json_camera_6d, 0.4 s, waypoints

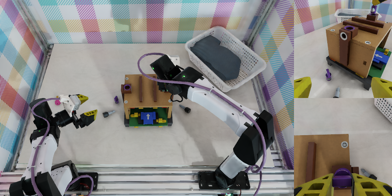R 88 -69 888, 0 -16 99, 100 -2 -1, 18. L -226 30 884, 78 -42 46, 61 68 -41, 69. Camera 967, -1 -50 -87
{"right": {"position": [0.088, -0.069, 0.888], "rotation": [-0.020, -0.987, -0.157, 1.000, -0.019, -0.007], "gripper": 0.018}, "left": {"position": [-0.226, 0.030, 0.884], "rotation": [0.143, -0.605, -0.784, 0.608, 0.678, -0.412], "gripper": 0.069}}

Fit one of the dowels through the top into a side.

{"right": {"position": [0.087, -0.062, 0.895], "rotation": [-0.020, -0.987, -0.157, 1.000, -0.020, -0.005], "gripper": 0.000}, "left": {"position": [-0.226, 0.029, 0.882], "rotation": [0.144, -0.603, -0.784, 0.607, 0.680, -0.411], "gripper": 0.069}}
